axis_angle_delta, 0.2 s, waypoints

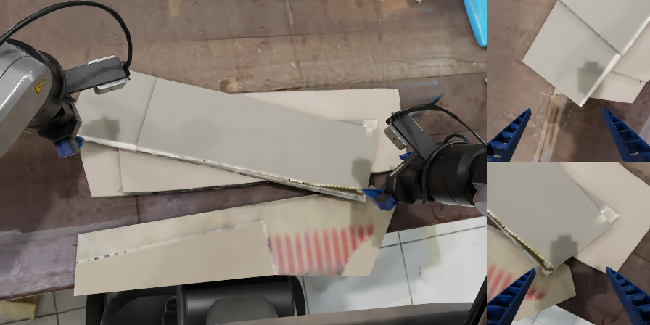R 243 -247 74, 14 10 -99, 60 -80 0, 97. L 350 302 87, 12 -17 -98, -92 -39 -5, 97. Camera 159 202 845, 14 -23 -96, -4 -97 23

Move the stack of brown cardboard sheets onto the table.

right position: -0.1 0.2 -0.4; rotation: -0.52 0.74 0.44 1.2; gripper: 9.6
left position: 0.0 -0.4 -0.7; rotation: 0.66 0.55 -0.52 2.1; gripper: 9.6
